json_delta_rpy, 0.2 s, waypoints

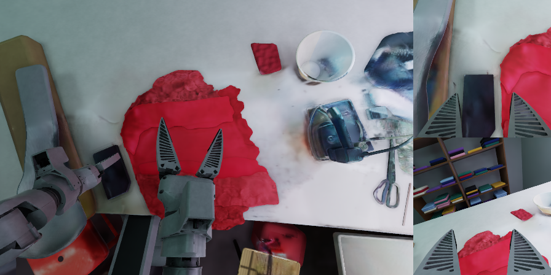R 464 -221 312, 91 2 -41, -10 -95 -28, 119. L 376 96 104, 29 13 -95, 43 -90 1, 107. Camera 394 -261 711, 13 2 -99, 3 -100 -1

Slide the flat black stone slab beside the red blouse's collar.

{"left": {"position": {"x": -1.1, "y": 1.5, "z": -1.0}, "rotation": {"roll": 0.5, "pitch": 0.4, "yaw": -0.1}, "grip": 0.90}}
